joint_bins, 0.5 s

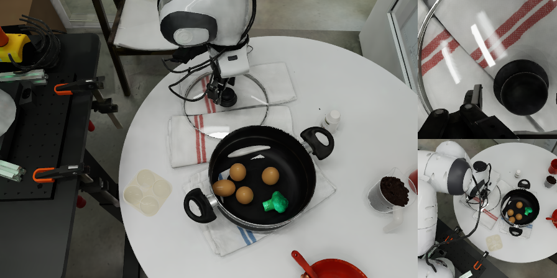R joints 25 53 -5 -118 19 170 39, 506 154 65, -2 0 -100, 58 81 -1, 73. Camera 451 -351 765, 0 46 -89, 100 -6 -2

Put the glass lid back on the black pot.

129 129 127 129 128 127 128 31
